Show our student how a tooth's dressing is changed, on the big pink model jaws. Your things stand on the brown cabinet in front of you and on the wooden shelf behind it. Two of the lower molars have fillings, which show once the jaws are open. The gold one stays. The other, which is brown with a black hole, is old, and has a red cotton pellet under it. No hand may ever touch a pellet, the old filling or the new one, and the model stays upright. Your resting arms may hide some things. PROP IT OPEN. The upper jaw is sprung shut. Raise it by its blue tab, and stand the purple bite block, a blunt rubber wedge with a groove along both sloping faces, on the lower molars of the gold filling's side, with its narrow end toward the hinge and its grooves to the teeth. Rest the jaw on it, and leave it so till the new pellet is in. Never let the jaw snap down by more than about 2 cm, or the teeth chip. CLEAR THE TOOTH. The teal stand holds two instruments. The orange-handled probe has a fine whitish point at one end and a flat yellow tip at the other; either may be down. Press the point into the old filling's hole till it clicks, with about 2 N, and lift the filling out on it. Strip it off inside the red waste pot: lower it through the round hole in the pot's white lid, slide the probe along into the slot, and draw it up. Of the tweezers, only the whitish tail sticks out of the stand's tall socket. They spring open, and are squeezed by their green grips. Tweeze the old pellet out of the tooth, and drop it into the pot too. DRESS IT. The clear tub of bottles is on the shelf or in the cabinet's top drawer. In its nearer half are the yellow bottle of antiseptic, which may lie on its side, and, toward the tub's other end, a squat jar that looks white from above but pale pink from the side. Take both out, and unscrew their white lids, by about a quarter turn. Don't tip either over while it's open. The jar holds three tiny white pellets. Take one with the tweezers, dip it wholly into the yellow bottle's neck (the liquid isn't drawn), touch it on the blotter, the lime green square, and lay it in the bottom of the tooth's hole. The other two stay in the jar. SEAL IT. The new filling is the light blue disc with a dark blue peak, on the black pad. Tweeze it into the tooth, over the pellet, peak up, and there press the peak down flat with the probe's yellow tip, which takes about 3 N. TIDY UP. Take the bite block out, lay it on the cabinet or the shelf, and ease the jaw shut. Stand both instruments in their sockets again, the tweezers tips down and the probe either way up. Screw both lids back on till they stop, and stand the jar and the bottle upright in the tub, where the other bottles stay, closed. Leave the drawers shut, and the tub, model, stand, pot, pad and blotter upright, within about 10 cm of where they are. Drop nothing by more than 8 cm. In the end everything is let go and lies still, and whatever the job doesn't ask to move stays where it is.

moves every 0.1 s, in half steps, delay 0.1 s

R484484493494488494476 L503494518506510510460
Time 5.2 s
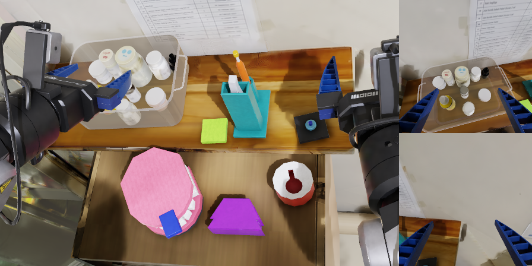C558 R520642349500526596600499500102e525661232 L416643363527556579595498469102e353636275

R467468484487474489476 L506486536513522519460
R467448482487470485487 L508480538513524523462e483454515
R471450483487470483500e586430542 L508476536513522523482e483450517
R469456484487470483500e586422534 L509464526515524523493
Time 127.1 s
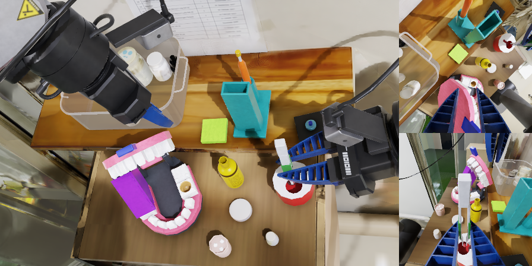C558 R483659318406534499498496600016e553616256 L443644336531595497563477426030e379577292

hold
R500500500500500500490
R500516500
R502528500498502500504
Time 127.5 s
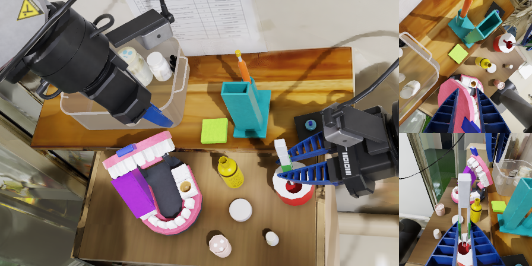C558 R483659318406534499498496600016e553616256 L443644336531595497563477426030e379577292

R500524498
R500522498498500500490
R500522500
R500522498500500500504
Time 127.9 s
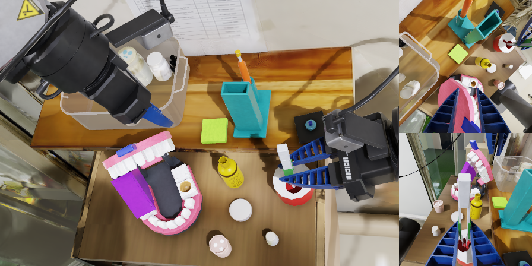C558 R484664318406534499498497600016e552619256 L443644336531595497563477426030e379577292

R500518498
R500514500498500500490
R498514500
R498516500500500500504
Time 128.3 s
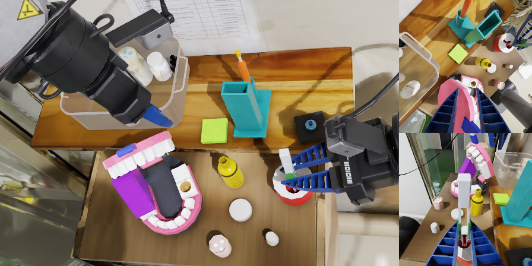C558 R484667318406533499498497600016e551620256 L443644336531595497563477426030e379577292

R498514500e498496506
R500510498500500500490e500492504
R502504500
R502502500500500498504
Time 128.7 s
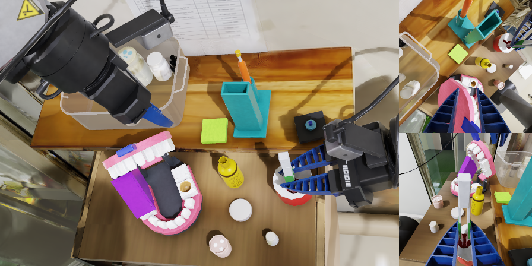C558 R483669318406533499498497600016e551620257 L443644336531595497563477426030e379577292

hold
R502502500500500500514
hold
R500500500500500500494
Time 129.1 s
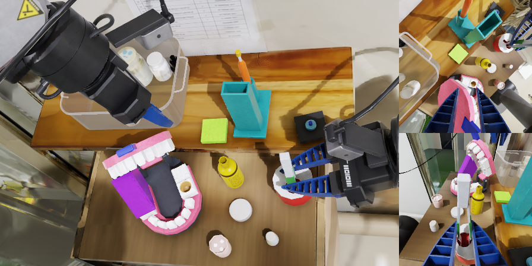C558 R484669318406533499498497600025e551620257 L443644336531595497563477426030e379577292

R498500500500500500487
R498500500500500500492
hold
hold
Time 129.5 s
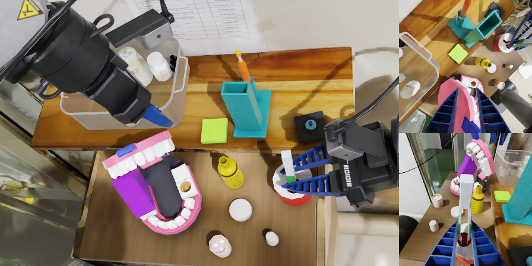C558 R483669318406533499498497600019e551620257 L443644336531595497563477426030e379577292

hold
R500500500500500500507
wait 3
R500478500
R500456500
R502442502
R500440502
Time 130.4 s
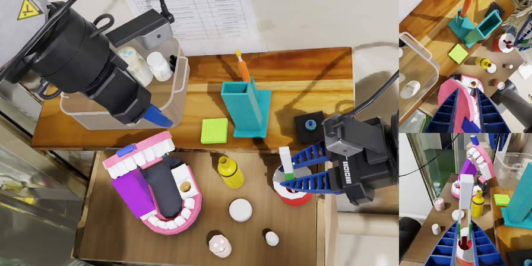C558 R483664317406534499498498600019e553617256 L443644336531595497563477426030e379577292

R488462497502502500500
R476484491502504500500
R457498474
R444498465500504502500
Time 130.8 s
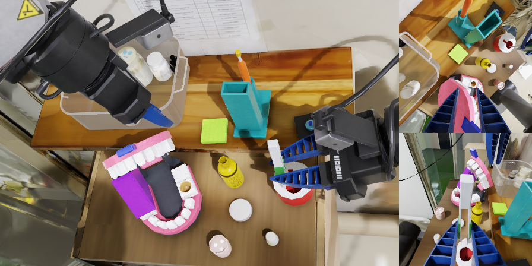C558 R480658316406534501500497600019e556613253 L443644336531595497563477426030e379577292

R440498457
R462498468
R462502470498500500500
R452506466
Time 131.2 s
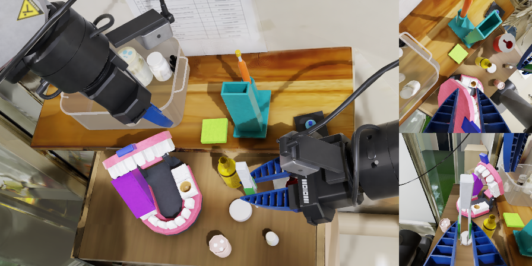C558 R469657310406533503502497600019e559613249 L443644336531595497563477426030e379577292

R444504457500500500500
R462502470
R471506473
R473510477
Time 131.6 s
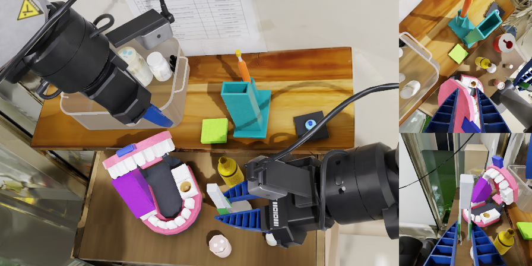C558 R460658304406533504503496600019e560612248 L443644336531595497563477426030e379577292

R473508475
R477506481
R481506485e500512494
R485504489e500512494
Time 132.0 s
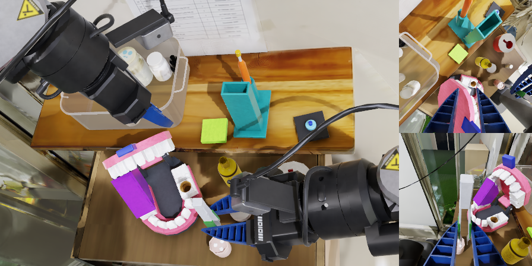C558 R455660300406534504503497600019e560613247 L443644336531595497563477426030e379577292

R488500491500502502500
R488502493
R490504491
R490504491
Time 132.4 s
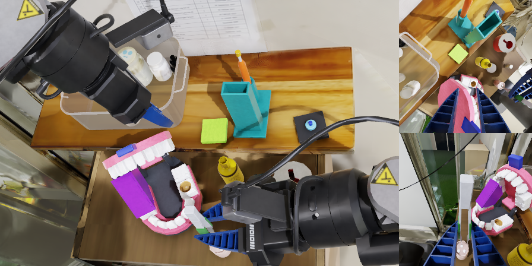C558 R452660298406533505504496600019e560614247 L443644336531595497563477426030e379577292

R492502492
R496502496
hold
hold
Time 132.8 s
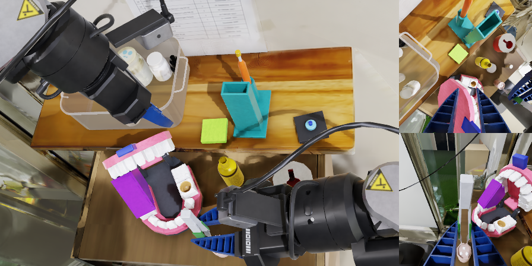C558 R451661297406533505504497600019e560615247 L443644336531595497563477426030e379577292

hold
R500504500
R500510500500500498500
R500514500500500496500
R500512500
R500510502
R502512502
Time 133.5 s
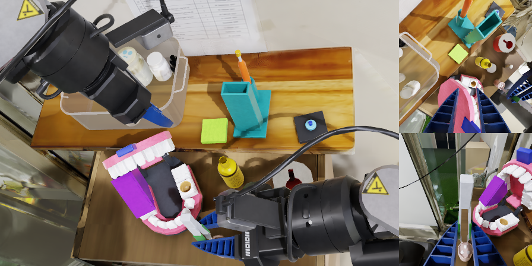C558 R451663297406535504503497600019e560615247 L443644336531595497563477426030e379577292

R502514502
R502514502
R502508500
R502504500
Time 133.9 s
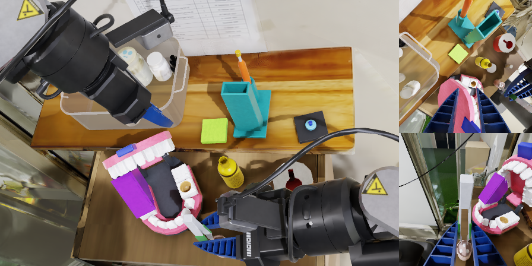C558 R451665297406535504503496600019e559616247 L443644336531595497563477426030e379577292

hold
hold
R500502500500500498490
hold
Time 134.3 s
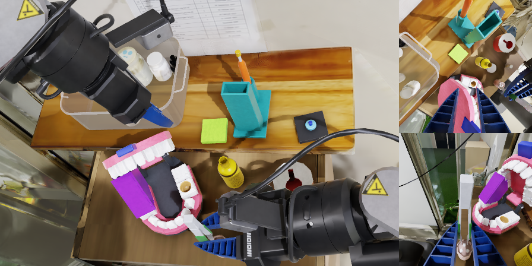C558 R451665297406535504504497600017e559616247 L443644336531595497563477426030e379577292

R500498500502500500495
R500498500500500500495
R500500500500500500494
R500488502500500500504
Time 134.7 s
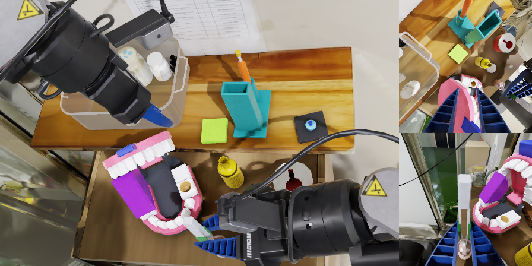C558 R451665297407535504503497600016e559616247 L443644336531595497563477426030e379577292

R500476502
R500470500
R500470500
R500482500
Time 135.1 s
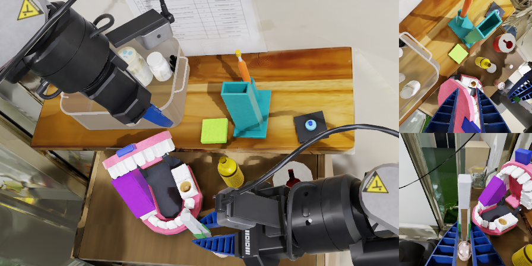C558 R451662297407535504504497600016e560614247 L443644336531595497563477426030e379577292

R498492500
hold
hold
R514470535500512500500
R526442573500524500500
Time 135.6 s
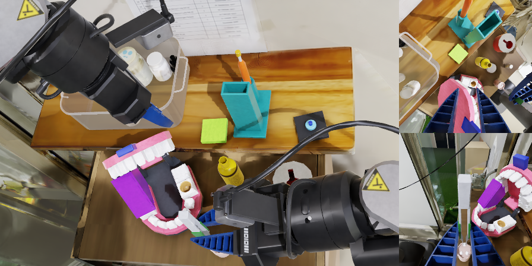C558 R451659298407535506505497600016e560612247 L443644336531595497563477426030e379577292

R526442583504522500500
R520458571504516500500
R517470561502514500500
R512476545502512500500
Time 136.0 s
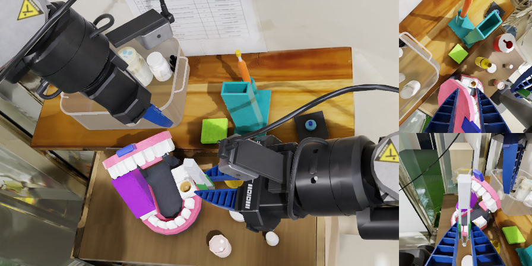C558 R456650313408535519519497598016e560607248 L443644336531595497563477426030e379577292

R508488540500508500500
R506498536
R504504532500504500500e491518512
R501504526e492516508
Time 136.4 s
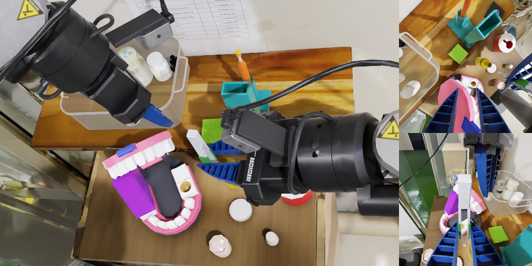C558 R458648321410535524524496597016e559607250 L443644336531595497563477426030e379577292

R501500522500504500500
R501500518
R501502516
R501504516500502500500
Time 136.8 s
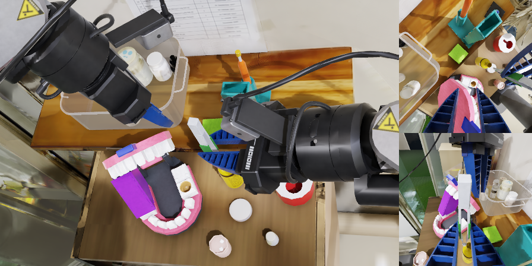C558 R458648325410535526526496596016e558608252 L443644336531595497563477426030e379577292

R501502516
R501502514
R500502508
hold
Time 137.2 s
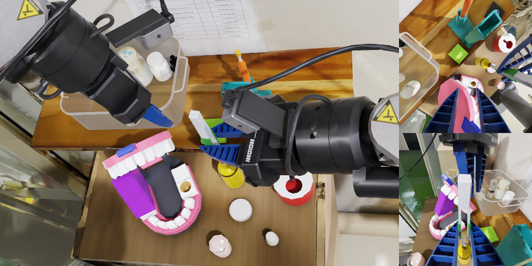C558 R458648327410535526527496596016e557609253 L443644336531595497563477426030e379577292

hold
hold
R500504500
R502508500498502500500
R502512500
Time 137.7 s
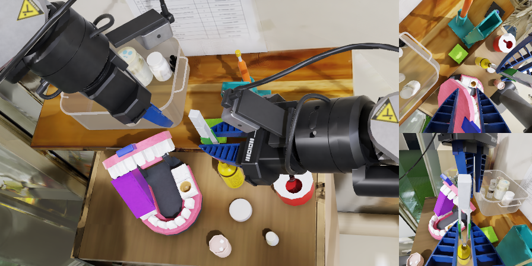C558 R458648328410535526527496596016e557609254 L443644336531595497563477426030e379577292

R502514498
R500508498
hold
hold
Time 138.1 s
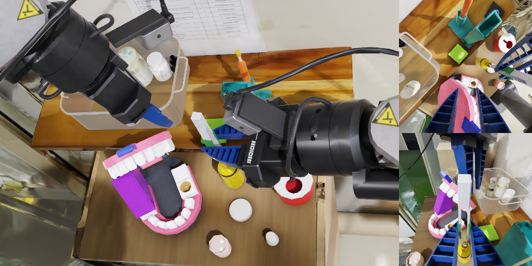C558 R458650327410536527528497596016e557610253 L443644336531595497563477426030e379577292

hold
R500508500
R500512500
R500510500
R502504500
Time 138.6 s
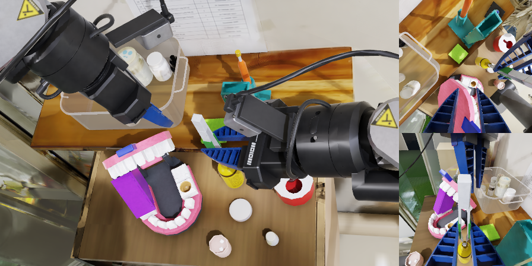C558 R458651327410536527527497596016e557610253 L443644336531595497563477426030e379577292

hold
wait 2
R500506500
R500510500
R500508502
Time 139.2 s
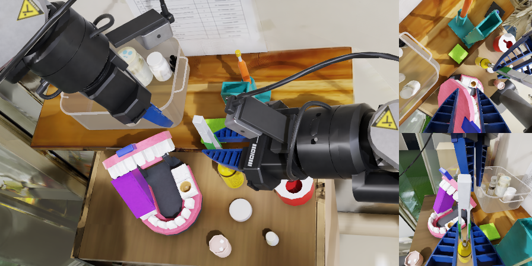C558 R458652327410536527528497596016e556611253 L443644336531595497563477426030e379577292

R502504502
R500492500
R500482500
R500474500
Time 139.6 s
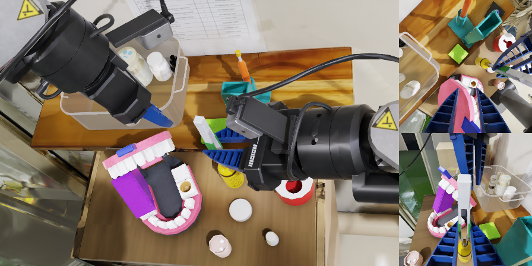C558 R458652327411536527528498596016e556611253 L443644336531595497563477426030e379577292

R500474500
R496476504500504502500
R493476510500510502500
R489494521500522500500
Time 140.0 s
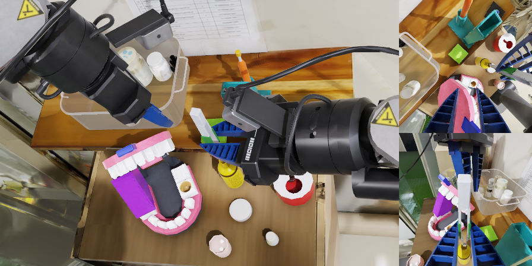C558 R458648328411535529531498595016e557608253 L443644336531595497563477426030e379577292

R483510529502532498500
R481520525500534498500
R479520523500534500500
R483522525502534498500
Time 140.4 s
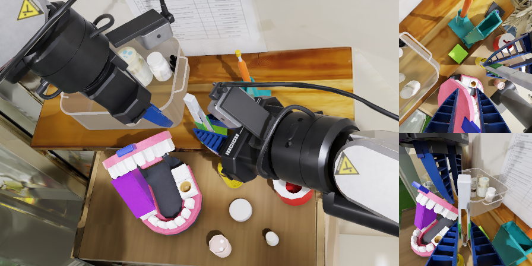C558 R456650336421535551554499584016e555600256 L443644336531595497563477426030e379577292

R483524523502532494500
R487526527502534494500
R487526525502532496500
R487518511500516498500
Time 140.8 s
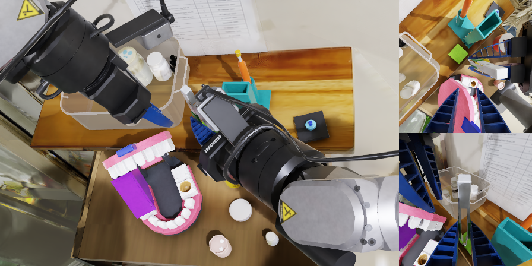C558 R454654342438535571575498566016e543585267 L443644336531595497563477426030e379577292

R488514507500514498500e483520517
R497514518500522500500e485530517
R487514511498518502500
R490510508500512500500
